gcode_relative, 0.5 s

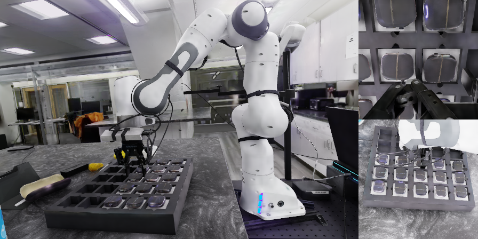R 450 59 74, 0 0 -100, 100 -8 0, 56. Camera 197 733 349, 11 -99 -13, -99 -10 -8

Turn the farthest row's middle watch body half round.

G91 G1 X-0.3 Y0.5 Z-4.3 A0.0 B0.0 C0.0 S56.2
